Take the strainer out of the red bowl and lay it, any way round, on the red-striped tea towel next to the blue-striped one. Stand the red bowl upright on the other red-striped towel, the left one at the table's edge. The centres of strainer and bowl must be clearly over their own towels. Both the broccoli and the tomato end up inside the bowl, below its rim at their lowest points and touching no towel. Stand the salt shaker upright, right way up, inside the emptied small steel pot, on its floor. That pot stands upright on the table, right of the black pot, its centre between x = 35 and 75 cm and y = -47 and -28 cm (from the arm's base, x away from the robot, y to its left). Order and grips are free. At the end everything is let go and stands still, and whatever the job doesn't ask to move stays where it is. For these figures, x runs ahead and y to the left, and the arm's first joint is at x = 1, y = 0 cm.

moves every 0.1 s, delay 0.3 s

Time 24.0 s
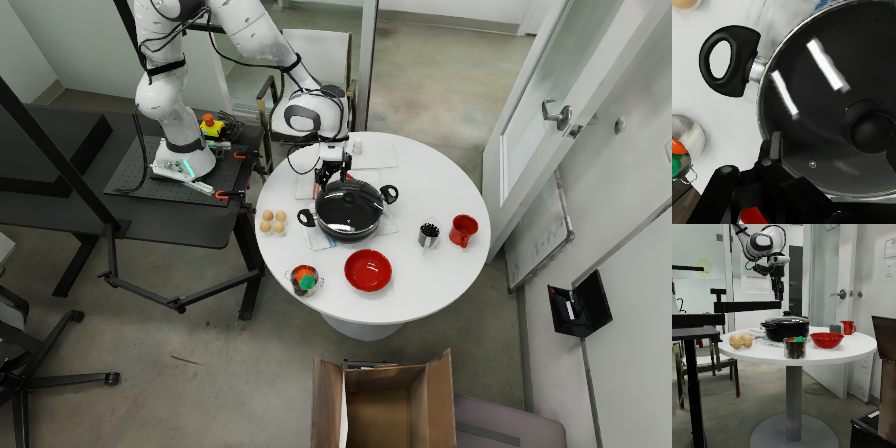C555 R500740452500599488578507563070e415601490

R485496470504499503500
R485497464504500503500
R488498472504500502500
R489501469503500503500
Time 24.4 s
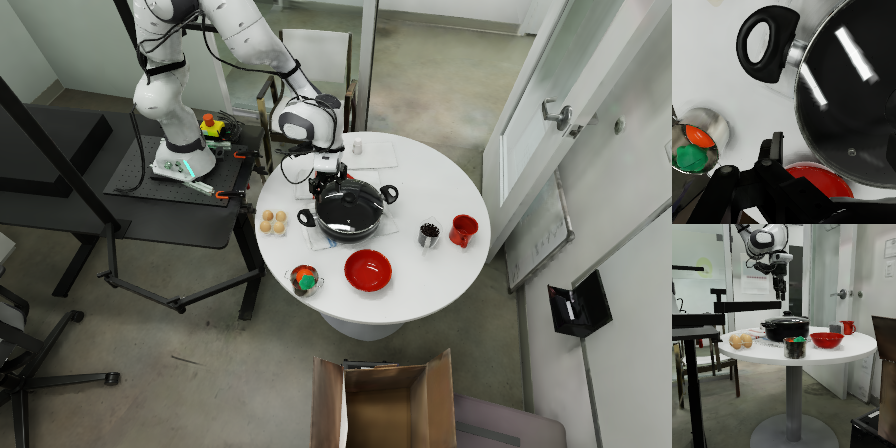C555 R495740442498599488579508561070e414601487

R489505468503499503500
R488507462503499503500
R491507471503499503500
R490509469503500503500
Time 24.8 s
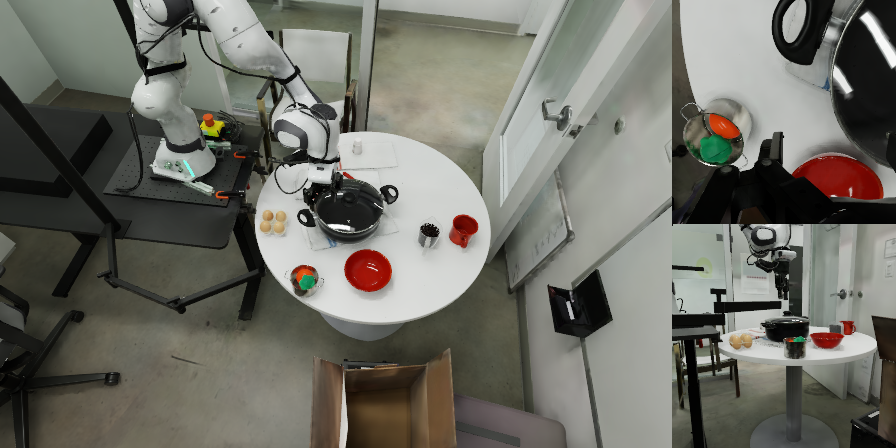C555 R491739431497599489580509559070e414601484

R491511468504500503500
R489513463504500503500
R492511471504500503500
R491514470504500503500
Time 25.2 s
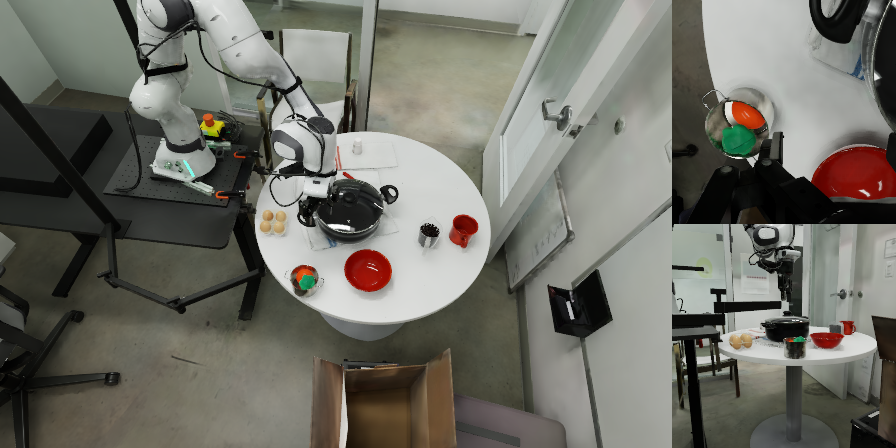C555 R488742420495599489581510558070e416603480

R492516469504500503500
R491519465504500503500
R493516473503499502500
R493519472503500502500
